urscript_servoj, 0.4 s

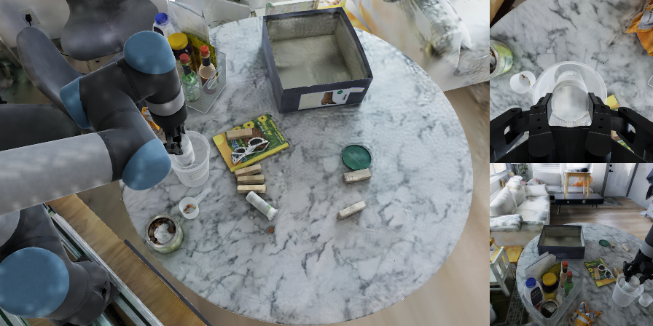R joints -194 -100 126 -116 -90 217, 403 37 184, 0 0 -100, 77 64 0, 42. Camera 193 -356 885, 34 30 -89, 66 -75 0
servoj([-3.3848, -1.7378, 2.1940, -2.0305, -1.5746, 3.7791])
rq_move(128)

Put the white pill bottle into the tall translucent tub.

servoj([-3.3861, -1.6624, 2.2780, -2.1876, -1.5750, 3.7778])
rq_move(247)
